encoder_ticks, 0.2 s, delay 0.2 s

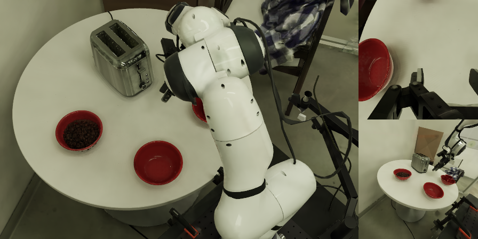R joints -8 41 -27 -104 57 103 67, 534 -157 113, 7 70 -71, 74 -51 -44, 64. Camera -110 361 1295, 39 -35 -85, -68 -73 -1
1957,2516,1739,861,2700,3216,2807,64

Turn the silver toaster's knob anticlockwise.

2052,2568,1606,782,3012,3180,3071,64
